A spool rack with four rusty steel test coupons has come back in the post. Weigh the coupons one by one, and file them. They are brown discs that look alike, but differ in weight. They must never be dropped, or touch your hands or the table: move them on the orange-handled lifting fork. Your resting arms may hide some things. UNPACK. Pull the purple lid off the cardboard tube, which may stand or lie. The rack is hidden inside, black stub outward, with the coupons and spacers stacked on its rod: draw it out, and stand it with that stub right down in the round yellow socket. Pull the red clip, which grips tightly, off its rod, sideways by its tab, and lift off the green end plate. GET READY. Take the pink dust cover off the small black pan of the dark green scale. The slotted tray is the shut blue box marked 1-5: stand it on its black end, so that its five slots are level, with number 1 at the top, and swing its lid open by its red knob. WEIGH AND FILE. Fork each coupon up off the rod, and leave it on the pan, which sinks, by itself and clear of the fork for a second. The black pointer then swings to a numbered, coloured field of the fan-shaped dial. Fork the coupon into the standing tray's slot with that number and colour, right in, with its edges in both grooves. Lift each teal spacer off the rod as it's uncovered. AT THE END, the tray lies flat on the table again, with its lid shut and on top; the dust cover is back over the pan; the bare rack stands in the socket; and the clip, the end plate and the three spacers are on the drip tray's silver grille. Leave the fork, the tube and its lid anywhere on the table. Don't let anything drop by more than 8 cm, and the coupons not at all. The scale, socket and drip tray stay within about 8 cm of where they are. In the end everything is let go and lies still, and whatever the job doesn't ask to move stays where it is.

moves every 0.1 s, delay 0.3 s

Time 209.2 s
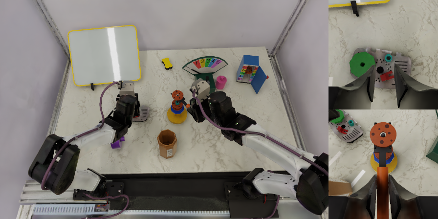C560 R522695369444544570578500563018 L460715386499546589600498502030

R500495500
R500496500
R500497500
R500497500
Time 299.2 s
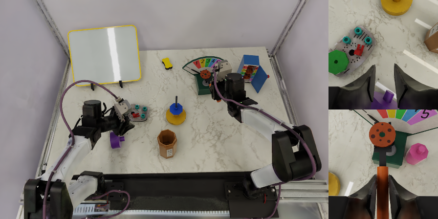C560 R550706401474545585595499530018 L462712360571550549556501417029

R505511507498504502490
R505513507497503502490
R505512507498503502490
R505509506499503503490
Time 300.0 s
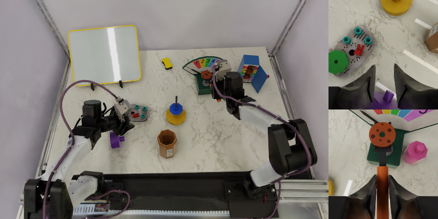C560 R551709403476548585596498528018 L462712360571550549556501417029

R504505504499503502490
R504504503
R502502502
R501499502
hold
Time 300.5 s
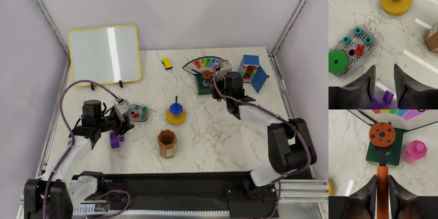C560 R552710403477548585596500527018 L462712360571550549556501417029

hold
hold
hold
hold
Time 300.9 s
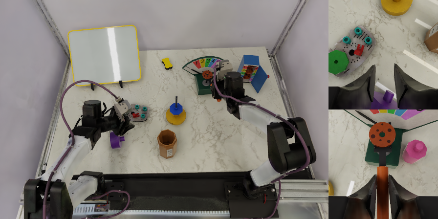C560 R552710404477548585597501525018 L462712360571550549556501417029

R500505500
R500509500498500499490
R500513499497500499490
R500516498496499499490
R500511498497499499490
R500510498
R499509498497499499490
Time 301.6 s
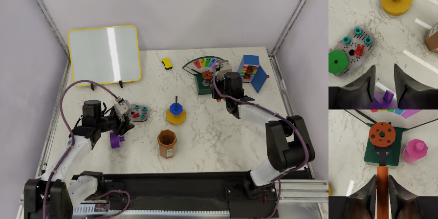C560 R552713404478549584597501525018 L462712360571550549556501417029

R499511498497499499490
R499513497496499499490
R500514496496499499490
R500512496496499499490
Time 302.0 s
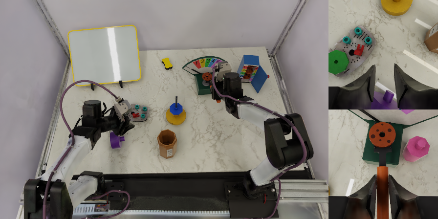C560 R552715405478551583597501525018 L462712360571550549556501417029

R500509496497499499490
R499507496
R499506496
R499506496
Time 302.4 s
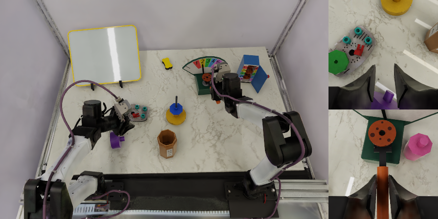C560 R552717405479552582597501525018 L462712360571550549556501417029

R499505496
R500505496
R500505496
R500505496
R500505496
R500505496
R500505497
R500505497
R500504497
R500504497
R500503498
R500502499
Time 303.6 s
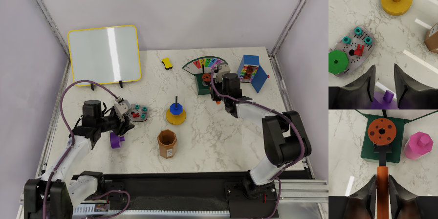C560 R552718404479553582597501525018 L462712360571550549556501417029

R501502499
R501502499
R500502499
R500502499
R500502499
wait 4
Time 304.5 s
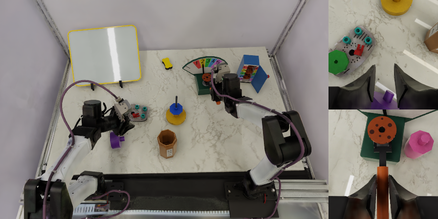C560 R552718404479554582597500525018 L462712360571550549556501417029

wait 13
R500496500
R500494500502500501490
R500488500503500501490
R500482501505500501490
R500474501507500502490
R500466502509500502490
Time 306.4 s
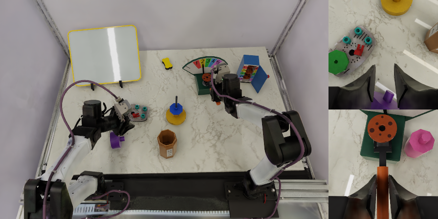C560 R552719404479555581597501525018 L462712360571550549556501417029

R509463497508503502490
R517463493506505502490
R532469491503509501490
R543476490502511501490
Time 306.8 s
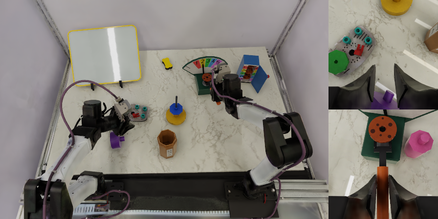C560 R552715404478551583597501525018 L462712360571550549556501417029

R546482491501512501490
R547489490500513501490
R545491491500512501490
R543491492501512501490
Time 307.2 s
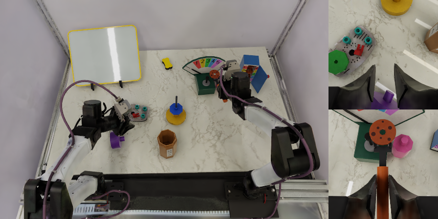C560 R561709402484549586598500518018 L462712360571550549556501417029

R544494492502512501490
R543497492502512500490
R542498493503512500490
R538500498503511500490
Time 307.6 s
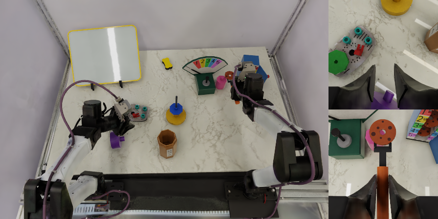C560 R578709399497551586600500503018 L462712360571550549556501417029

R532498503503509500490
R526497507504508500490
R521499508503506500490
R515498508503504500490
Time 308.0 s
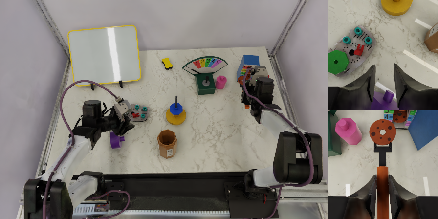C560 R589713396506554584600501492018 L462712360571550549556501417029

R510494511503503500490
R507490515504502500490
R505488518504501500490
R505484521506501499490
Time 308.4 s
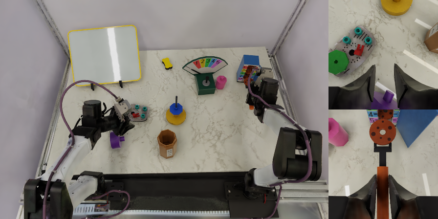C560 R595716396511556582599501487018 L462712360571550549556501417029

R505479523507501499490
R505477521508501499490
R505477518507501499490
R505477516507501499490
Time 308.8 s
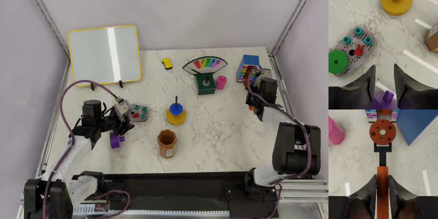C560 R595720397511558581599501487018 L462712360571550549556501417029

R504477516507501499490
R504479515507501499490
R504480514507501499490
R504480514506501499490
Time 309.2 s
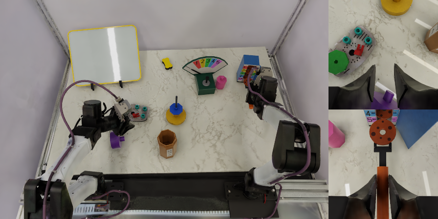C560 R595719399511558581599501487018 L462712360571550549556501417029

R504480515507501499490
R504481514506501499490
R503487510504501499490
R503493505
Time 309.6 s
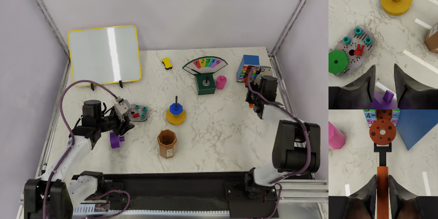C560 R595718400511557582599501487018 L462712360571550549556501417029

R503496504
R502495504
R503495504
R502495504
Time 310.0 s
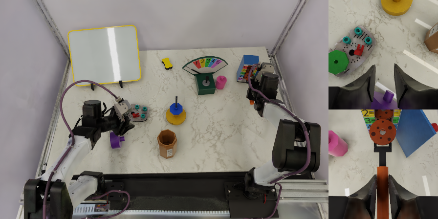C560 R596715402511554583599501487018 L462712360571550549556501417029

R502497502
hold
hold
hold
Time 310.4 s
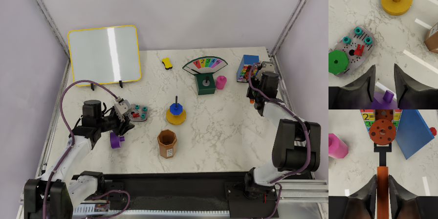C560 R596714403511553584599501487018 L462712360571550549556501417029

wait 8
R501500504
R501500507
R501499507
R501497506
R500495504
R500496504
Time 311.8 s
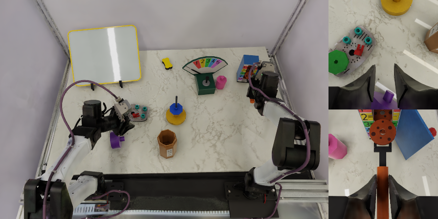C560 R596715404511554584599501486018 L462712360571550549556501417029

R500496504
R500497504
R500496504
R500496504
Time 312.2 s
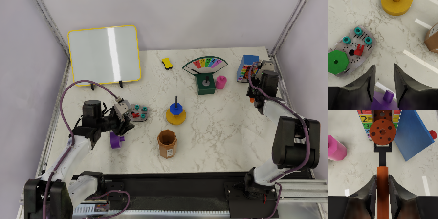C560 R597715405512554584599501486018 L462712360571550549556501417029

R500496504
R500497503
R500497503
R500497503
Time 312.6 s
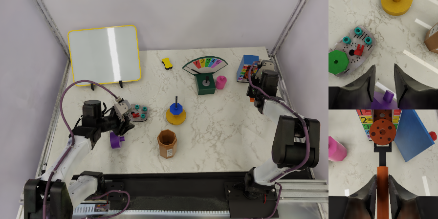C560 R597715405512554584599501486018 L462712360571550549556501417029

R500497503
R500499502
hold
R500501501
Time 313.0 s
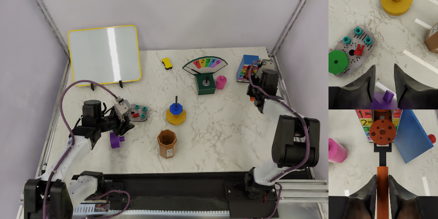C560 R597714406512553584599501486018 L462712360571550549556501417029

hold
hold
R500501501
hold
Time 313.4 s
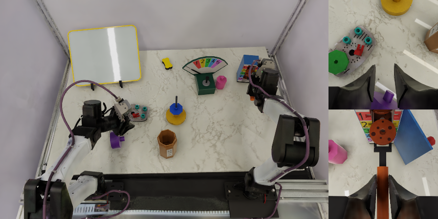C560 R597714407512553584599501486018 L462712360571550549556501417029

R500501504
R501500507
R501499506
R501499506
